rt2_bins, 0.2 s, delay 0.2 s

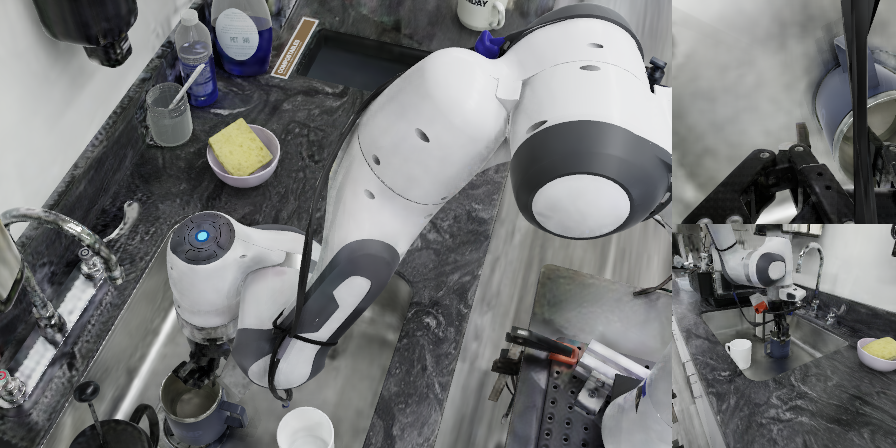R 604 85 -48, 9 -3 -100, 36 93 0, 40. Camera 287 509 942, 19 -58 -79, -95 -31 0

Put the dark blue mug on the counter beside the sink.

0 128 128 129 128 128 128 139
